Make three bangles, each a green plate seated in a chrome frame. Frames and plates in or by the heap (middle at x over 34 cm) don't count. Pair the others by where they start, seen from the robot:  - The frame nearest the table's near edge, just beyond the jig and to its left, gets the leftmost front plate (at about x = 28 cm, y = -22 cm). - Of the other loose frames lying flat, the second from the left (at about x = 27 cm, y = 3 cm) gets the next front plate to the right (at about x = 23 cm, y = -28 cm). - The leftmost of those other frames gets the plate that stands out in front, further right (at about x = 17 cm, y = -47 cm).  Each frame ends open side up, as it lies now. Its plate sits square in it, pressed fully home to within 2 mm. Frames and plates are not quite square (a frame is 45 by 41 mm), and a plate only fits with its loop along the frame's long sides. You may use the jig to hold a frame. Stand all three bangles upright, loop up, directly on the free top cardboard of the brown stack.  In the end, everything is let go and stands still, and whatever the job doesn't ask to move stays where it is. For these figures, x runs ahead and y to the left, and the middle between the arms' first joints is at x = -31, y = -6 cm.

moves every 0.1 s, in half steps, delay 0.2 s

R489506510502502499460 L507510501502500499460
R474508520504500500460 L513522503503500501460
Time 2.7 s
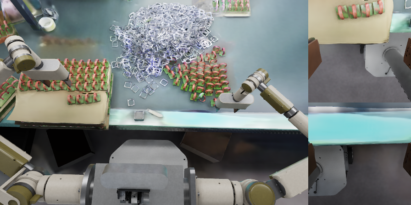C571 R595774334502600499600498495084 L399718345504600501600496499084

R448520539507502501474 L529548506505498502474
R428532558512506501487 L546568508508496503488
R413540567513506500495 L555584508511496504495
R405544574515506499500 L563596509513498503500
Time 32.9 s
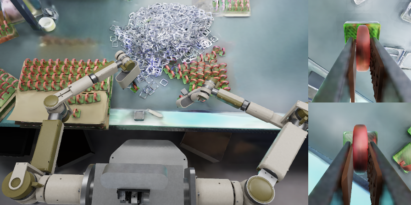C571 R542804360482594528583499555011 L470807379513599490566499575011

R371510501501486502490 L440438418501536502490
R366510499501486502490 L439436416501538502490
R368510498500484500490 L439434416500536500490
R369512500500484500490 L435436418500536500490
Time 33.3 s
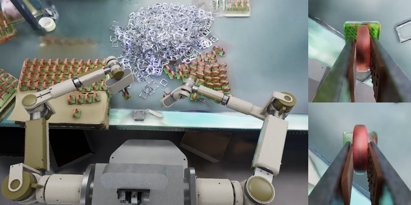C571 R517806361479594526577500563011 L458795361509599487583500556011

R365512497500486500490 L433438417500538500490
R378512497498486501490 L413456432500536500490
R394514497498488501490 L395472449502532499490
R432532498500494500490 L384488464500528500490
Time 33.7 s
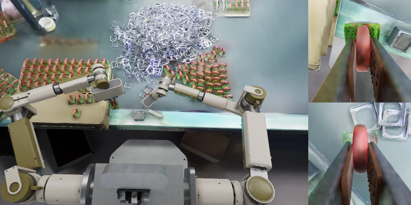C571 R490808361477594524570499571011 L444782343505599484596500529011

R466548494 L379500475500524500490
R489538496 L390504481500520500490
R496520497 L402506482500518500490
R499508498 L437522489500512500490
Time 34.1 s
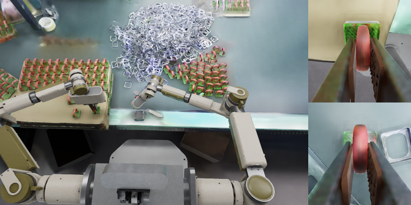C571 R478816361476594522567500574011 L420779336502599484600499507011

L467538496
L489530496
L496518497
L500508500
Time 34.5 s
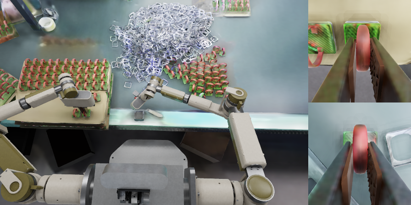C571 R477817361475594522567500574011 L408784334500599484600500500011

hold
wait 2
R500500500500498500514 L500500500500502500514
R500500500500498500510 L500500500500502500509
hold
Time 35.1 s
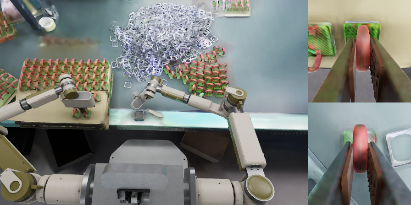C571 R477817361475594522567500575015 L408786334500599484600500499015

hold
hold
hold
hold
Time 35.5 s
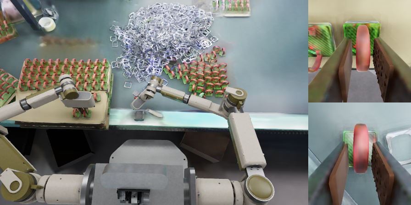C571 R477817361475594522566500575021 L408786334500599484600500499020

R500488500500500500515 L500486500500500500516
R500474500500500500515 L500472500500500500516
R507456501500502500500 L509458505500496500500
R514440502 L518448505500492500500
R545456500500512500500 L551470513502480499500
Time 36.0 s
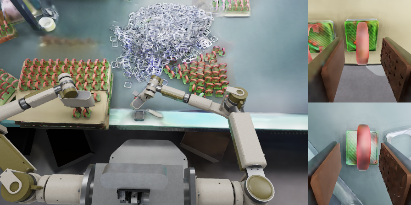C571 R477814360475594522566500575036 L408782334500599483600500499036

R575478499500520500500 L581498520502468499500
R600488495502524499500 L604512525500462500500
R615490494502528499500 L617518529500456500500
R620492494500528500500 L617530538500460500500
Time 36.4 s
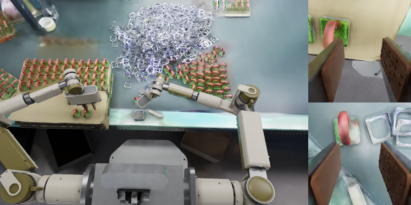C571 R489806360478594524574500567036 L421778337504599484598499519036

R621492496500530500500 L610540542500464500500
R609494495500526500500 L603552547500466500500
R596494495500522500500 L598560550500470500500
R565496497500516500500 L595564552498470501500
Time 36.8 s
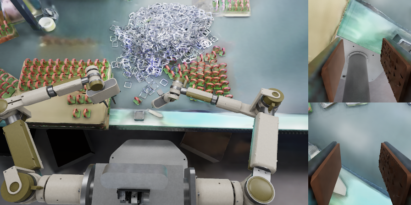C571 R513804358484594528587500550036 L445785346508599486587499549036

R540498500500510500500 L594564554497472499500
R518498500 L584560548499474498500
R504500500 L577554542500476500500
R500500500 L554538527500484500500
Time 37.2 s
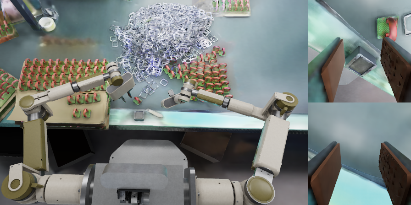C571 R525803357487595530592500540036 L464798358512599488573499568036

L534522515500492500500
L514510506
L504502500
hold
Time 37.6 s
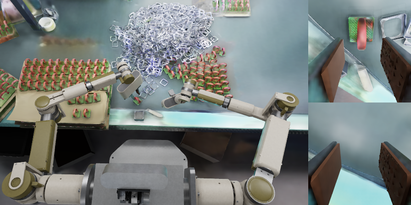C571 R526803357487594530592500540036 L474805364513599490565499576036

hold
L500514500500500500494
L499526498500500500494
L499544494
L501558493
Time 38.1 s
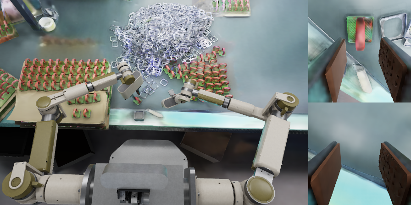C571 R526803357487594530592500540036 L475807364513599490565499576031

L504542494
L503524496
L502510499500500500469
L501502497498500501469
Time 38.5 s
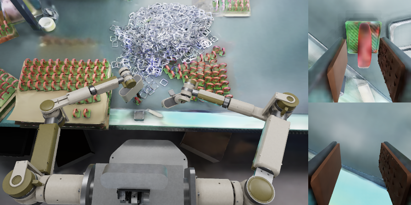C571 R526803357487594530592500540036 L475817363513599490565499576030

L502500499500500500489
L500500500500500500489
L498500501500500500489
hold
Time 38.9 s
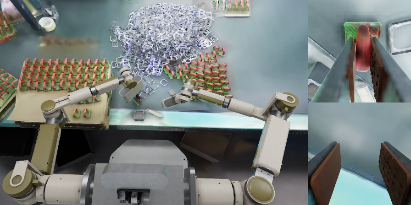C571 R526803357487594530592500540036 L475817363513599490565500576012

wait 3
L500484500
L500470500
L493458517500492500490
L484450530500484500490
L467470563500466500490
L450492594500448500490
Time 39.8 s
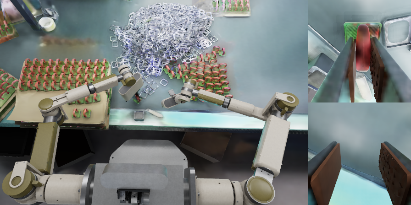C571 R526803357487594530592500540036 L474811364513599490562500578012

L446500598500446500490
L450500594500448500490
L466510562501466502490
L484518530500484500490
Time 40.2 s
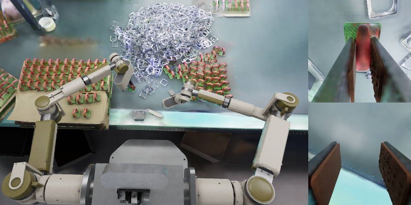C571 R526803357487594530592500540036 L464808383516599495530500596012

L495510512500494500490
L499502503
hold
hold
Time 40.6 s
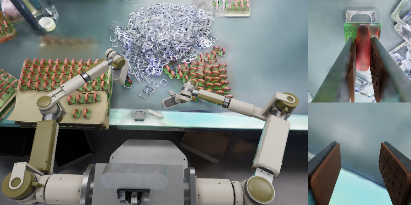C571 R526803357487594530592500540036 L461810390516599498518500598012

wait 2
L491508500500498500490
L483514502500496500490
L488520499
L496524500
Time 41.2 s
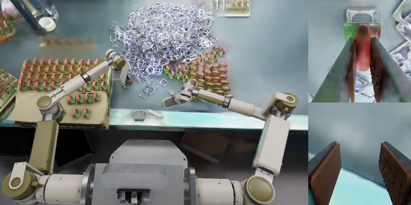C571 R526803357487594530592500540036 L460811390516599497517500599011

L498522501
L500518500
L502512499
L499508498
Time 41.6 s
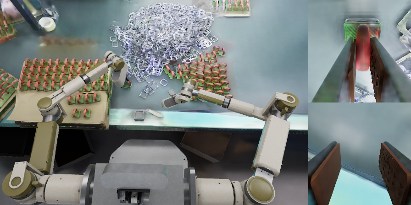C571 R526803357487594530592500540036 L459816390516599498516500599011

L500504500
hold
L500484500
L502470499
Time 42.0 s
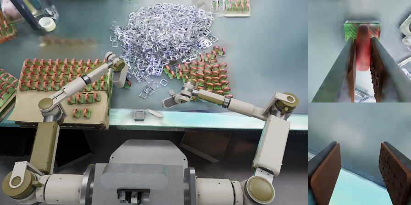C571 R526803357487594530592500540036 L459817390516599497516500599011

L507466501
L511466499
L509480500
L503494501
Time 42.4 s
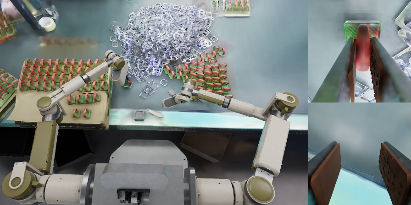C571 R526803357487594530592500540036 L460812390516599497516500599011

hold
hold
L496492488500506500490
L493486477500512500490
L482468451502528499490
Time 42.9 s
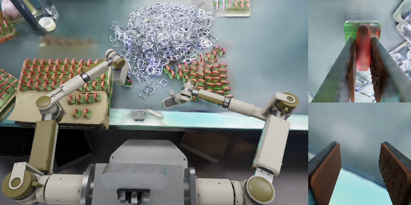C571 R526803357487594530592500540036 L460810389516599497517500599011

L473454426500542500490
L464444413500550500490
L465438406502556499490
L463436402500556500490
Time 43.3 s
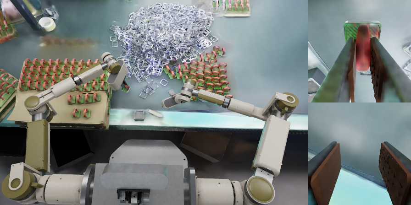C571 R526803357487594530592500540036 L456802376515599493541500591011

L463436402500556500490
L459438404500556500490
L457438403500558500490
L434454416502562499490
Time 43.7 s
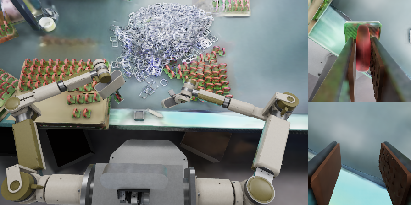C571 R526803357487594530592500540036 L449788354511599487577500564011

L410470431502566499490
L404490449500558500490
L408504467500550500490
L439524481500530500490
